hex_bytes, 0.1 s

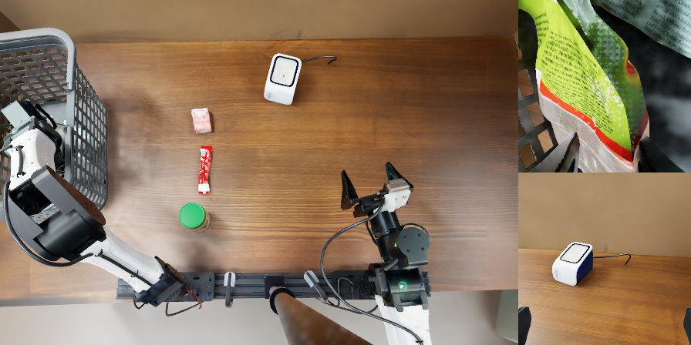R 243 701 222, -19 4 98, 98 3 19, 104. L -556 813 273, -49 87 -2, 87 49 -1, 35. Camera 893, 0 95 30, 100 0 0

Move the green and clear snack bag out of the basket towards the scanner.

8008008008008008000008018047F97F38057FFEFE
